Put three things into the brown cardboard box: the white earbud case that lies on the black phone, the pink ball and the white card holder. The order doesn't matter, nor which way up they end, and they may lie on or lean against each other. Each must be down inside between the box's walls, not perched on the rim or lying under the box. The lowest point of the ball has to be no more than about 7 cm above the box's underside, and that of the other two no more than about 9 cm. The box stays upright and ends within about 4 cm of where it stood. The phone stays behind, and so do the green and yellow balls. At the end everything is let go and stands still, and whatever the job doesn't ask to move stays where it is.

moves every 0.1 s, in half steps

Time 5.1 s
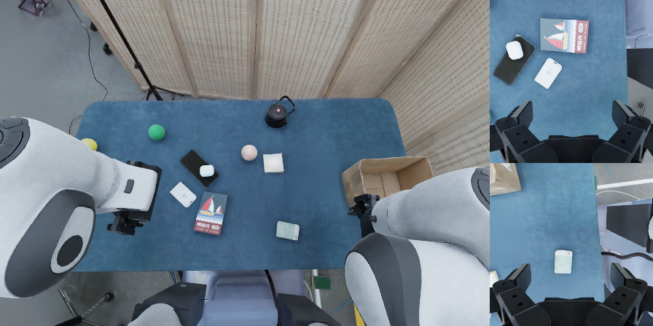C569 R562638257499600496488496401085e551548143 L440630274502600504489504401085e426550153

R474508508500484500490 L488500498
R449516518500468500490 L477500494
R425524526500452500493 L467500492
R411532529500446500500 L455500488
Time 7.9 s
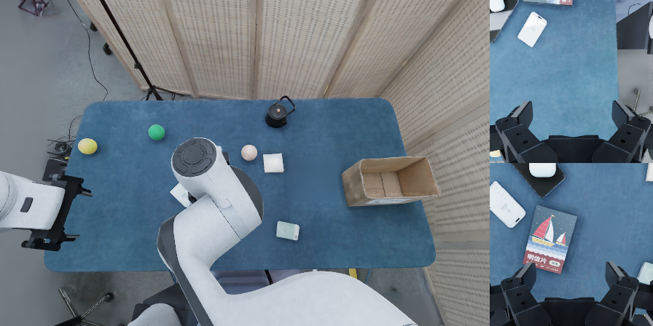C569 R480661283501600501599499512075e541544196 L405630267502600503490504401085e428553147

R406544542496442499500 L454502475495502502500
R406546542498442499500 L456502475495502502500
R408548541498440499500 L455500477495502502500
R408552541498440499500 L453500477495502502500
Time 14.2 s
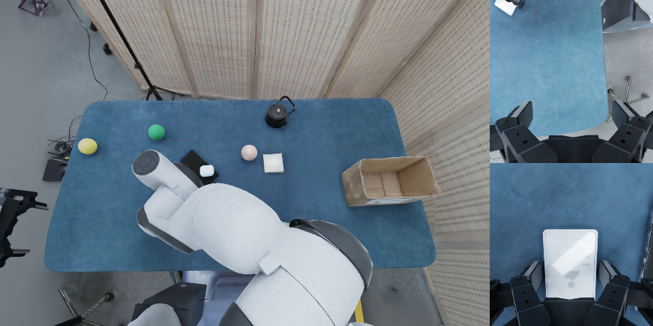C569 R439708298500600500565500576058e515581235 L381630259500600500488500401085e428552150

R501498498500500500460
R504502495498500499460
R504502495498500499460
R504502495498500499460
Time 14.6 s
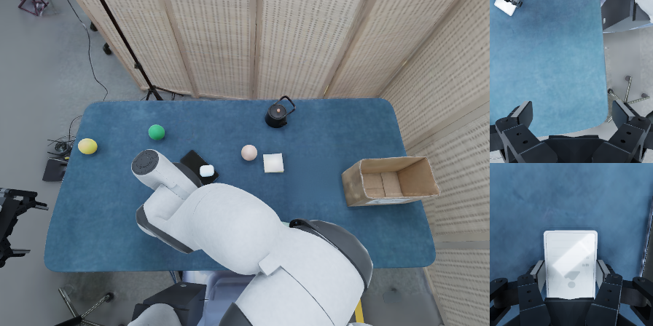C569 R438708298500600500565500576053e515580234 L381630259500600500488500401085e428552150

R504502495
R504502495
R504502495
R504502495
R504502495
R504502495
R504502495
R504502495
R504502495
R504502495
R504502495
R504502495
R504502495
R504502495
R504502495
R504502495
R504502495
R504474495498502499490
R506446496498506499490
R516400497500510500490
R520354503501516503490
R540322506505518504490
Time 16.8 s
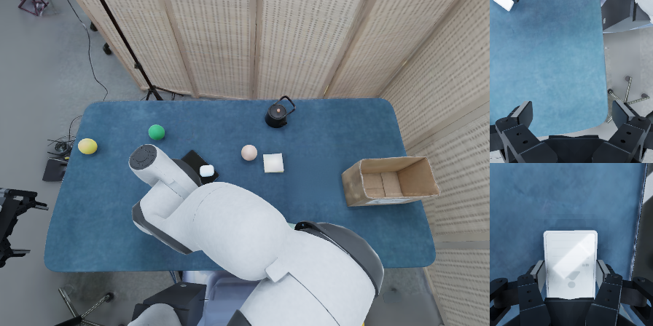C569 R441700297502600497569501573053e517576233 L381630259500600500489500401085e428552150

R537350505505514504490
R555352501505514504490
R569378497505514504490
R582392496505516504490
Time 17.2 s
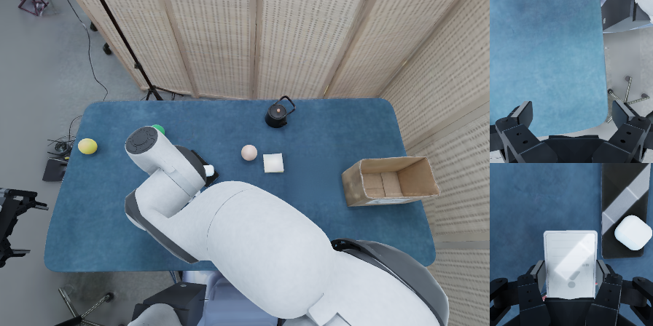C569 R449683298502600497574501568053e524565226 L381630259500600500489500401085e428552150

R592406499506514502490
R594418498506512502490
R595430496505510504490
R593440496505510504490
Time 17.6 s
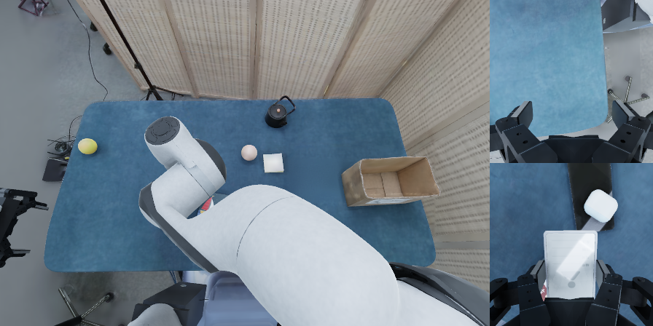C569 R463675299502600497579500561053e531558221 L381630259500600500489500401085e428552150

R594448498507508505490
R596452501507508505490
R594456504509508505490
R595460507511508506490
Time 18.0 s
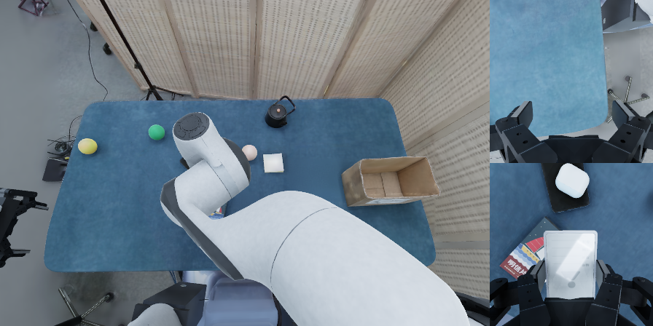C569 R478673298503600495583500556053e537553216 L381630259500600500489500401085e428552150

R594460511511508506490
R594462511511506506490
R594462511511506506490
R592462510512506507490
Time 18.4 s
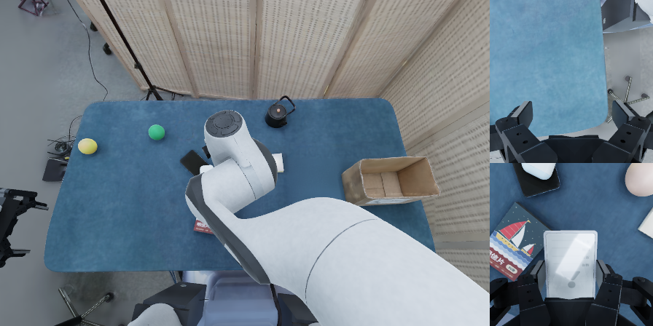C569 R492672298503600494585501552053e541550211 L381630259500600500489500401085e428552150

R591462512512508507490
R591460512513508505490
R593460513513508505490
R593460513513508505490
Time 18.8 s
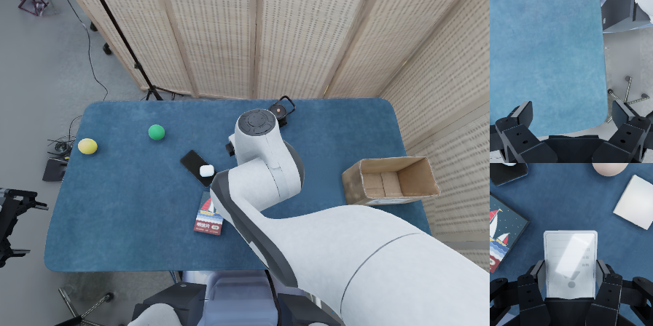C569 R507671298502600495588500547053e545547207 L381630259500600500489500401085e428552150

R593462513511508504490
R593462514511508504490
R593464514511506504490
R593464514513506505490
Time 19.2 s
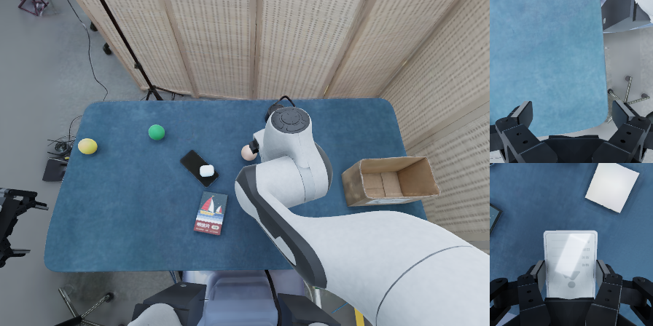C569 R522670299502600494591500542053e548546204 L381630259500600500489500401085e428552150

R593464514513506505490
R592464516513508505490
R592462516513508505490
R592462516512508502490
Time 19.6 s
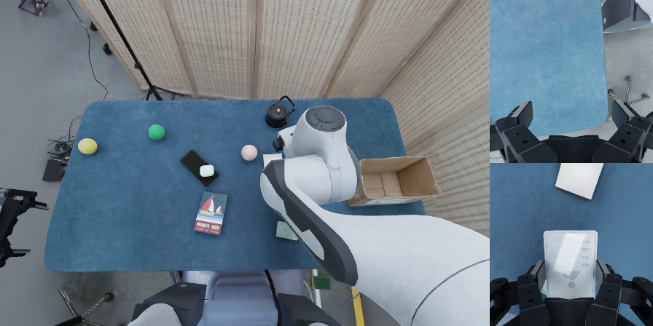C569 R535669299501600494593501537053e551545202 L381630259500600500489500401085e428552150

R592464516512508502490
R592464516512506502490
R594464517512506502490
R594464517512506502490
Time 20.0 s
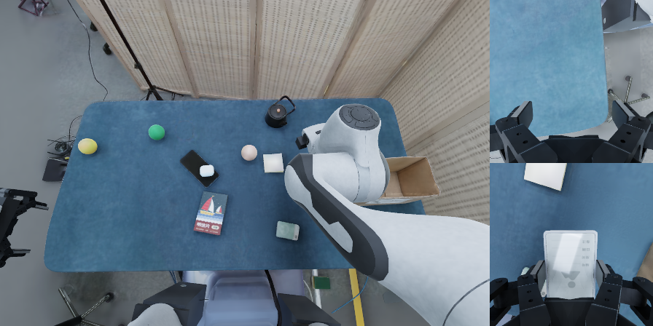C569 R551668299501600495595501531053e554544200 L381630259500600500489500401085e428552150

R594464517512508502490
R594464515510508502490
R594464517510508502490
R594464517510506502490
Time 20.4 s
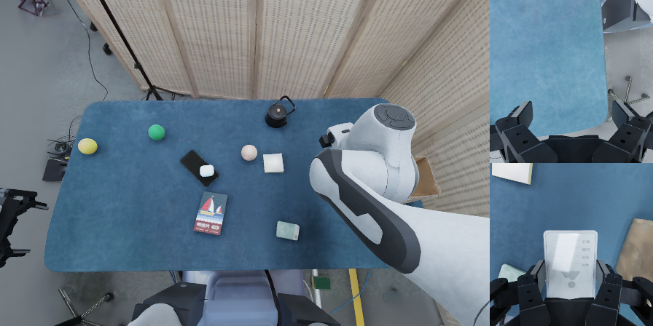C569 R566667299500600495597501525053e557544200 L381630259500600500489500401085e428552150

R595462520510506502490
R596460524510506502490
R597458527511508500490
R598460529509508499490
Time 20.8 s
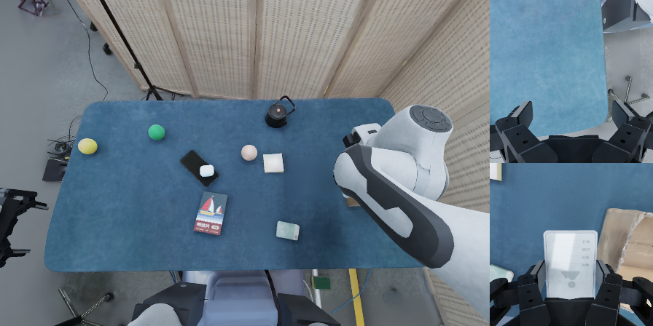C569 R578666299500600496598501521053e559544199 L381630259500600500489500401085e428552150

R598462529508508501490
R600464530506506500490
R603468533506506500490
R604472536506506500490
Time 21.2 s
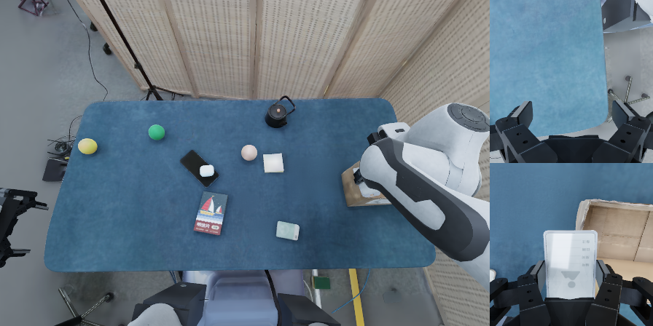C569 R594664298500600497599501515053e562544200 L381630259500600500489500401085e428552150

R598474536506506500490
R587474536506506500490
R574476536506504500490
R551476536506502500490
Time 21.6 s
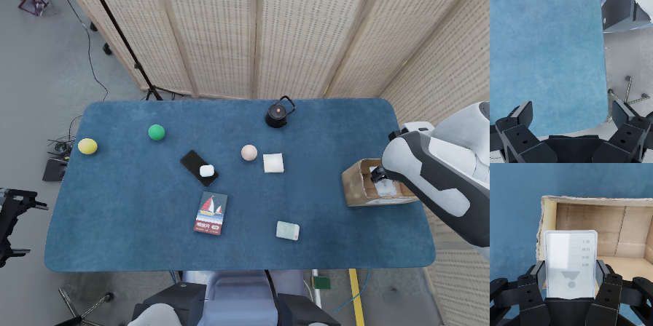C569 R605663299499600497600501510053e564546203 L381630259500600500489500401085e428552150

R543476533
R539474533505500498490
R540474531
R540474531505500498490
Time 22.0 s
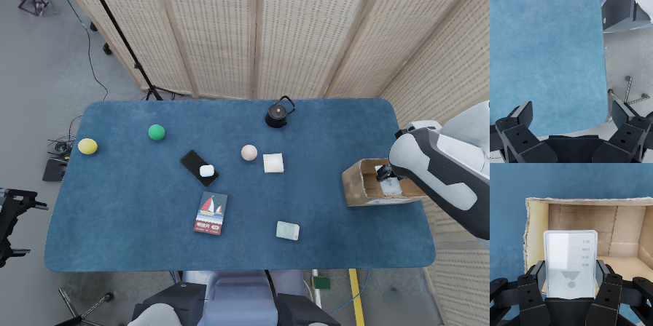C569 R609663299499600497600501508053e565546204 L381630259500600500489500401085e428552150

R538474529507500498490
R538474529507498498490
R537474528507498498490
R535474527506498500490
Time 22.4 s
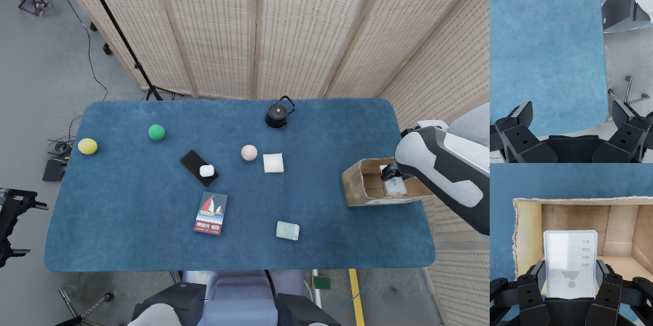C569 R613663300500600497600501507053e566547205 L381630259500600500489500401085e428552150

R528474527506498500490
R524476528506498500490
R519476528505498498490
R515476529505496498490
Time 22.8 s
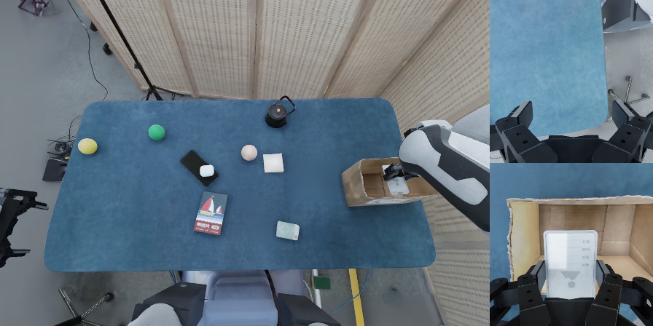C569 R614663300499600497600501506053e567547206 L381630259500600500489500401085e428552150

R513476528505496498490
R513476528507496498490
R513478524505498498490
R509484516
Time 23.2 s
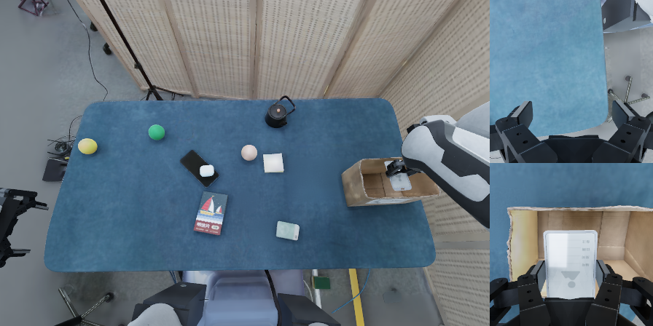C569 R616660303500600499600500508053e567547206 L381630259500600500489500401085e428552150

R505494508
hold
R501504498
R499504497
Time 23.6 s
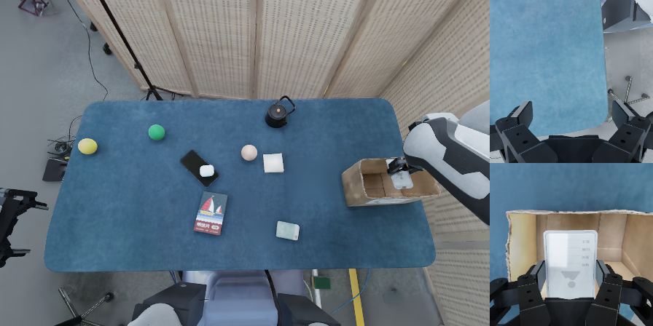C569 R616660303500600500600500508053e567547206 L381630259500600500489500401085e428552150

hold
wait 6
R500526500
R503554503502502501490
R503580503
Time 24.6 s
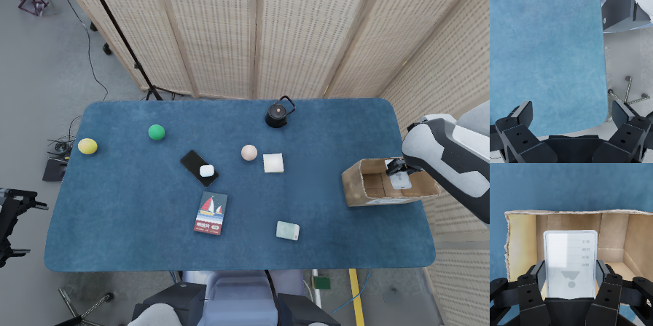C569 R616662304500600500600500507053e567548208 L381630259500600500489500401085e428552150

R504602501
R504610499
R503610499
R503606499
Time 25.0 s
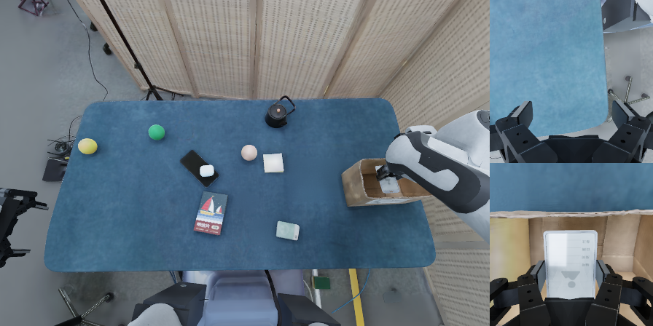C569 R616675304499600499600501507053e569551214 L381630259500600500489500401085e428552150

R502602501
R500594500
R499584502
R499572502
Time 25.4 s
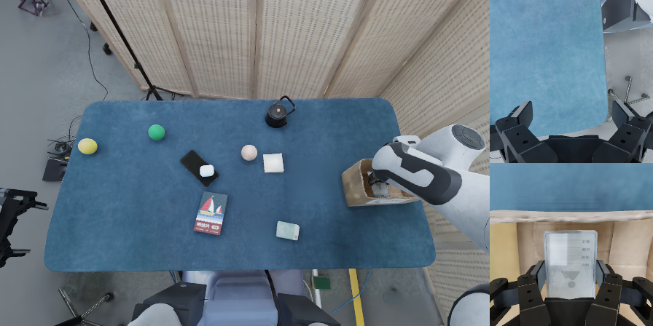C569 R617689303500600499600500506053e571556221 L381630259500600500489500401085e428552150

R499548502
R499538502
R499532504
R499530504
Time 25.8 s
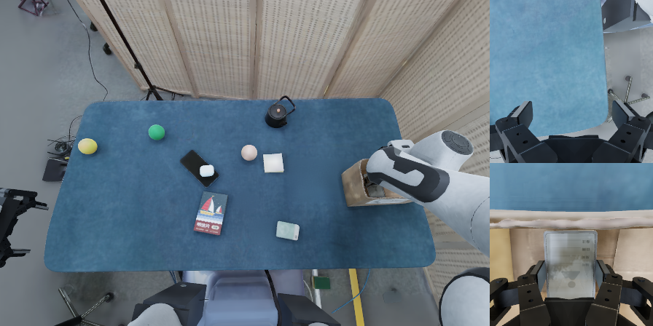C569 R617696303500600499600500506053e572559225 L381630259500600500489500401085e428552150

R499530504
R499530504
R501528504
R501528504
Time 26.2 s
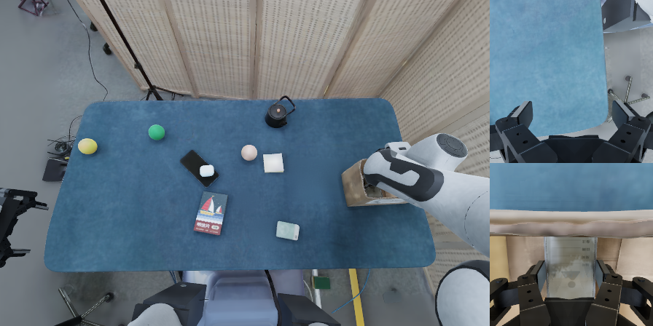C569 R616699303500600499600500506053e573560226 L381630259500600500489500401085e428552150

R501526504
R500520506
R500514506
R500510506
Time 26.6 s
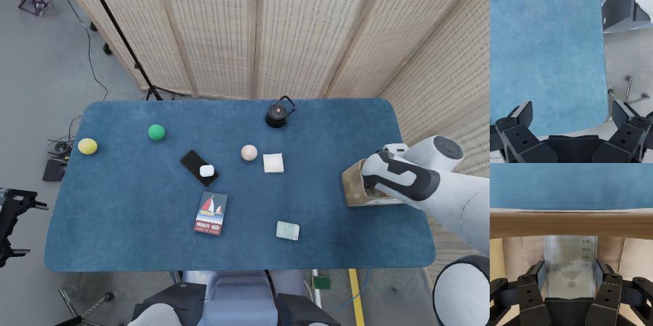C569 R617701303500600498600500506053e573561227 L381630259500600500489500401085e428552150

R499508508
R500506506504500499515
R501506504502500501515
R499506502500500500515
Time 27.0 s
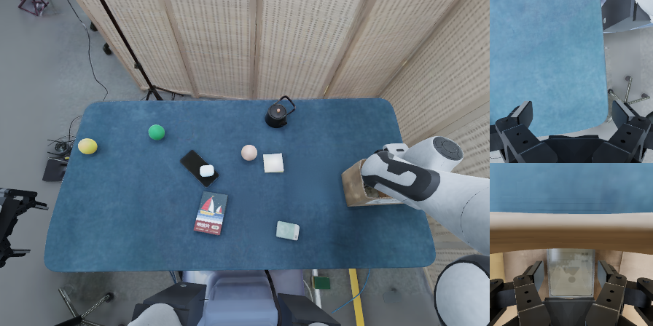C569 R616701303500600500600500506063e574561227 L381630259500600500489500401085e428552150

R500504500500500500510
hold
hold
hold
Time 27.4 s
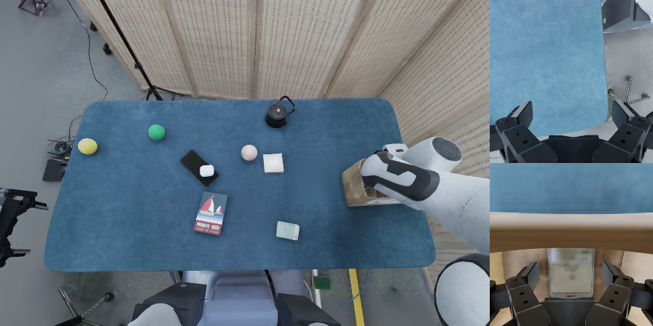C569 R616702303500600500600500506068e574562228 L381630259500600500489500401085e428552150

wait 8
R500452500
R500404500
R499358497
R498326493
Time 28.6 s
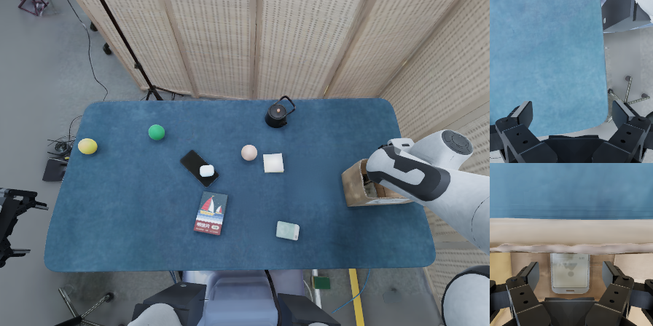C569 R617692306500600501600500507068e573558224 L381630259500600500489500401085e428552150

R497360486
R488362481
R477368477494502498500
R452366480494502498508
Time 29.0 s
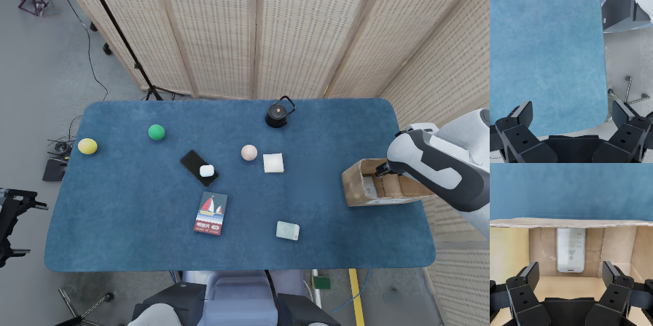C569 R616672306499600502600501509070e569551213 L381630259500600500489500401085e428552150

R430358487494502498508
R410378491496502499505
R401404492
R426442486494504498500
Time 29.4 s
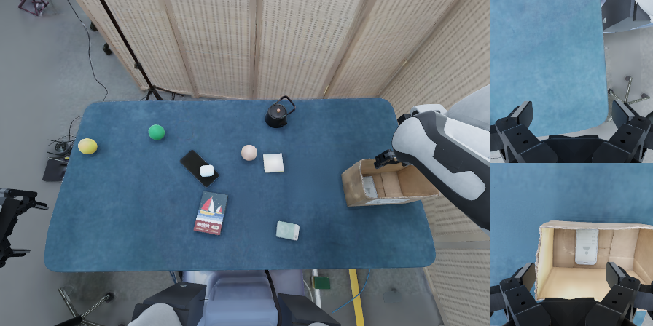C569 R605655308499600502599501510076e565546204 L381630259500600500489500401085e428552150

R430468483494504498500
R426482482494506498500
R414490484495506496500
R402494483495504496500
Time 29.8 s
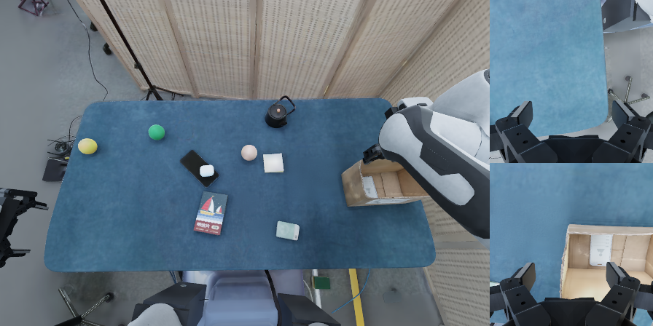C569 R595652310498600502599501510076e562545202 L381630259500600500489500401085e428552150

R396498481495504496500
R397502480495504496500
R399506478497504497500
R403508480497504497500
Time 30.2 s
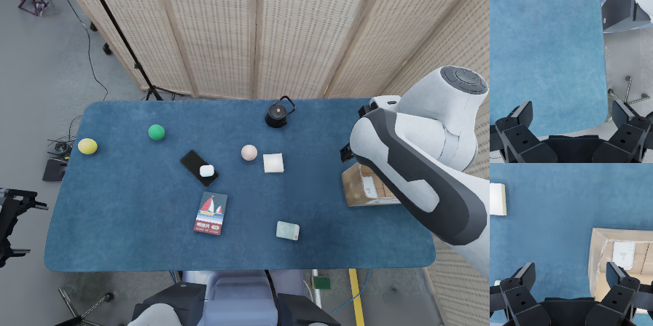C569 R579653311498600501599502511076e559545202 L381630259500600500489500401085e428552150

R405510480498504495500
R407510486499504496500
R407512487499504496500
R409512488499504496500
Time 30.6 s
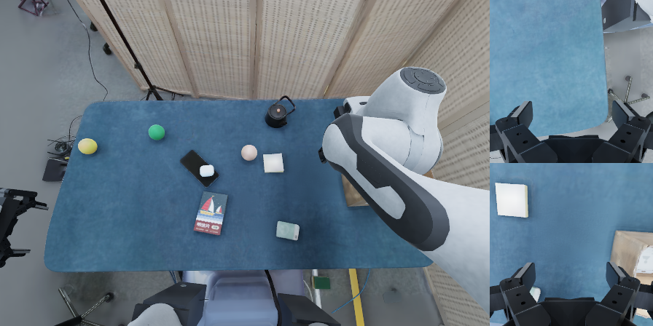C569 R565654311498600500599502511076e557545202 L381630259500600500489500401085e428552150

R408514490499504496500
R409516493502506494500
R410518495502506494500
R410522497500504494500
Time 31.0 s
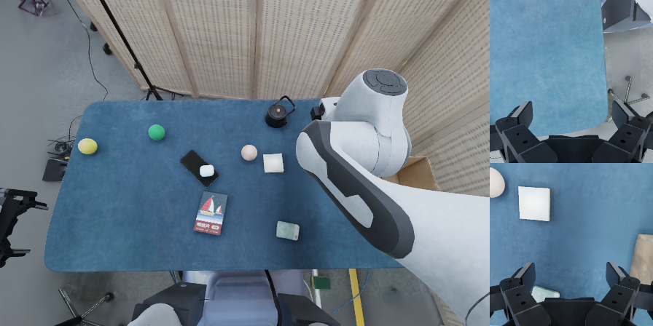C569 R551656312498600500599502511076e554545202 L381630259500600500489500401085e428552150

R411524500499504496500
R410524501499504496500
R411522504499504496500
R412520508499504496500
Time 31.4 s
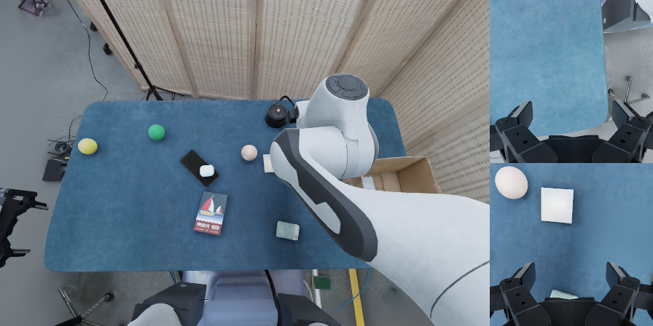C569 R536658312498600500599502512076e552546204 L381630259500600500489500401085e428552150

R410518512499504496500
R410518514499504496500
R409520516500504494500
R407520517502504494500
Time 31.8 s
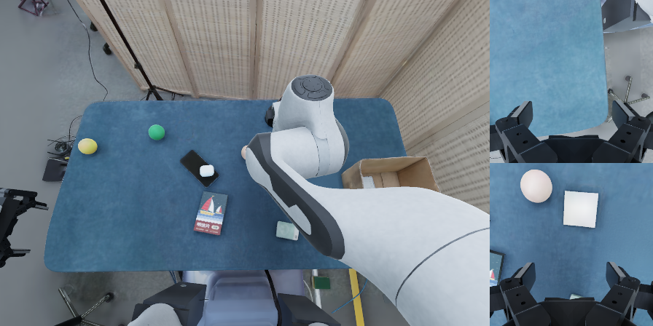C569 R523660313498600500599502512076e549547208 L381630259500600500489500401085e428552150

R407522517501504496500
R407522517501504496500
R408520518499504496500
R408520518499504496500
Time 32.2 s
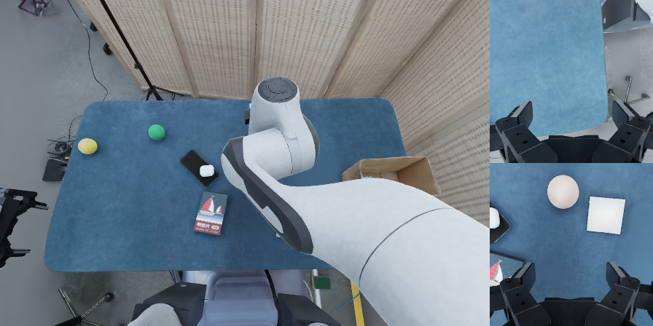C569 R509663314498600500599502513076e546549212 L381630259500600500489500401085e428552150

R406520519499504496500
R407520517499504496500
R407522517500504494500
R407522515500504494500
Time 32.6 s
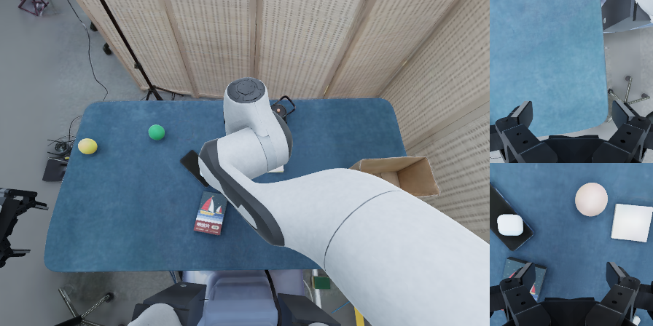C569 R495665316497600501599502513076e543553218 L381630259500600500489500401085e428552150

R407526515498504493500
R408530513498504495500
R410536514498504495500
R412540515498504493500
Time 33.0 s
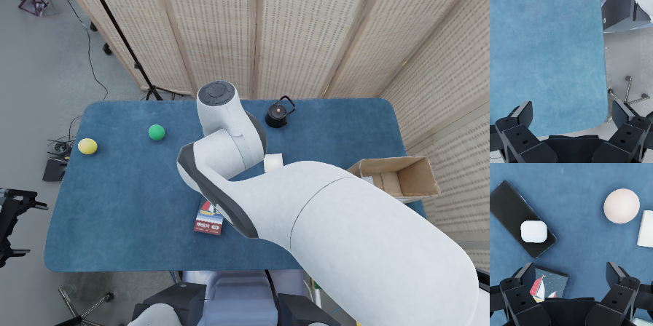C569 R481669317497600501599503514076e538557223 L381630259500600500489500401085e428552150

R416548514498504493500
R419554513498504493500
R425564513498504493500
R431572513498504493500
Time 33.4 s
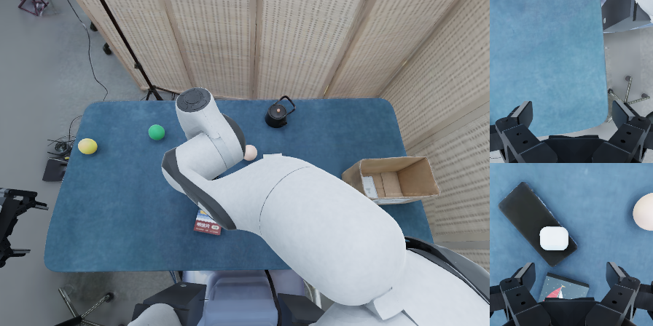C569 R469676318497600500599503514076e533564229 L381630259500600500489500401085e428552150

R444576514500504494500
R457574514500504494500
R467566516502504494500
R477544515504504495500
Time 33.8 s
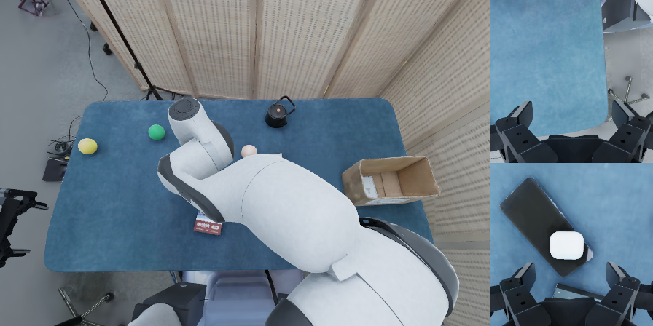C569 R463686318498600498599502514076e529570234 L381630259500600500489500401085e428552150

R484536514504504495500
R490528511504504495500
R492526510504504495500
R493526508504504495500
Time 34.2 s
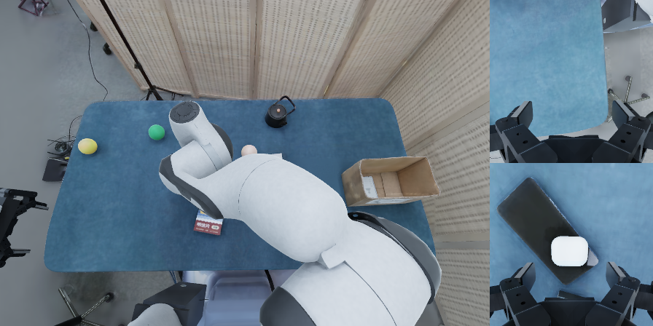C569 R462690319498600498599503514076e528573236 L381630259500600500489500401085e428552150

R493526508506504496500
R492526505506504494500
R492526505505504493500
R492524504505504493500
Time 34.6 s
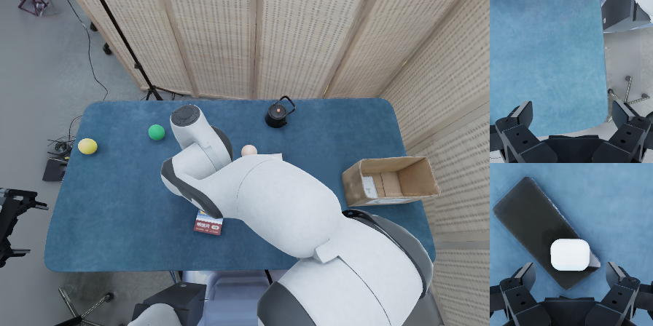C569 R462694319498600498599503513076e527575237 L381630259500600500489500401085e428552150

R494518506504504495500
R495512507504502495500
R497508508504502495500
R495504507504502495500
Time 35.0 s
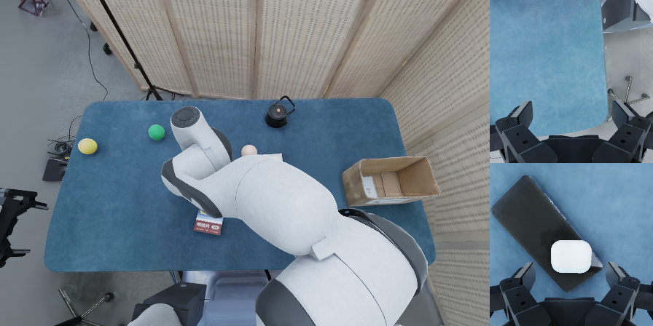C569 R461695319498600498599503513076e527576238 L381630259500600500489500401085e428552150

R495504507504502495500
R496504505504502495500
R497504503504502495500
R497504501
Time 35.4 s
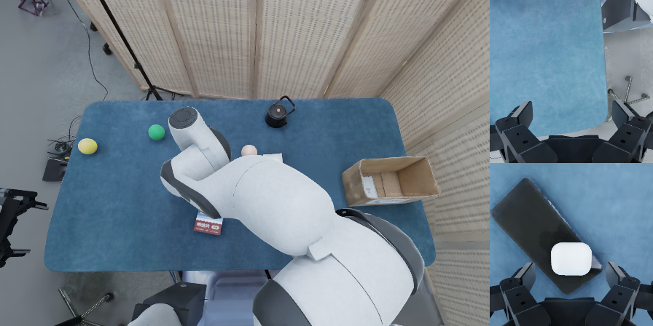C569 R461696320499600499599501513076e526576238 L381630259500600500489500401085e428552150

hold
hold
hold
hold
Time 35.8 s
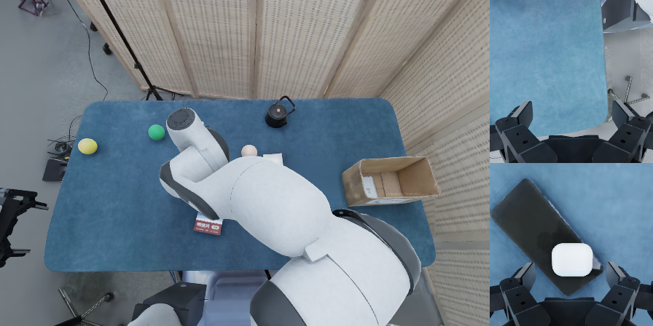C569 R461696320500600500599500512076e525577238 L381630259500600500489500401085e428552150

hold
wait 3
R500522500
R498546499
R498556499
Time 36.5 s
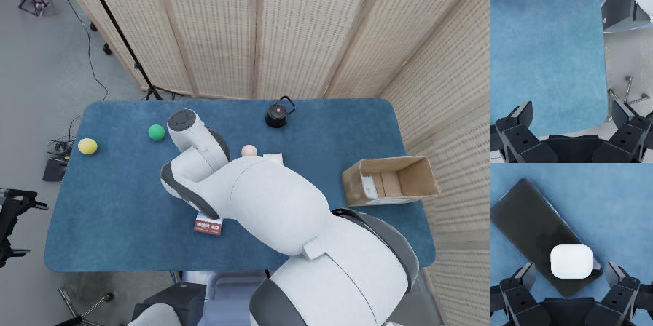C569 R461698320500600500599500512076e525578238 L381630259500600500489500401085e428552150

R500556500
R499538502
R498518506
R497504508
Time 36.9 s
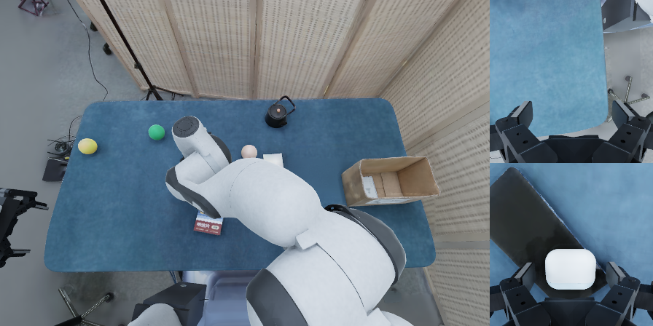C569 R461705320500600499599500513076e524581240 L381630259500600500489500401085e428552150

R496496505
R499496504
hold
R500500500501500498460
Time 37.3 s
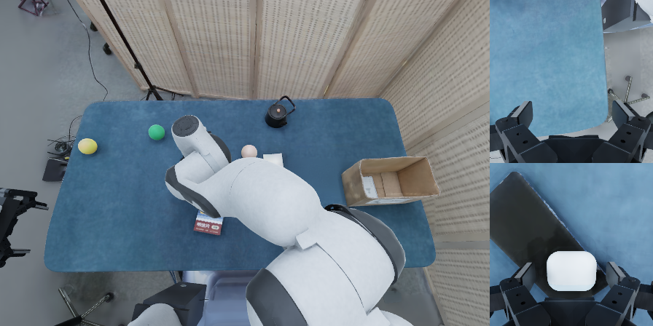C569 R461704320500600500599500513074e524581240 L381630259500600500489500401085e428552150

R500500500501500498460
R500500500500500500460
R500500500500500500460
R500500500500500500460
